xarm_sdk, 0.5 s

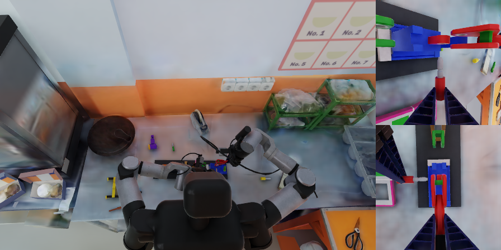R 363 -210 157, 1 34 -94, 100 -5 0, 14. L 298 -144 100, 26 -68 -68, -3 -71 70, 14. Camera -100 49 1320, 53 -3 -85, -5 -100 1
right.set_servo_cartesian([363.4, -210.4, 157.2, -179.8, -19.7, 87.2])
right.set_gripper_position(116)
left.set_servo_cartesian([297.8, -144.1, 99.7, 134.1, -12.1, 9.4])
left.set_gripper_position(113)

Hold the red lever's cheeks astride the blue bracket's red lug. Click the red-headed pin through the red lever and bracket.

right.set_servo_cartesian([365.1, -209.3, 152.6, -180.5, -21.3, 87.8])
right.set_gripper_position(0)
left.set_servo_cartesian([298.2, -144.0, 99.3, 134.1, -12.1, 9.5])
left.set_gripper_position(0)
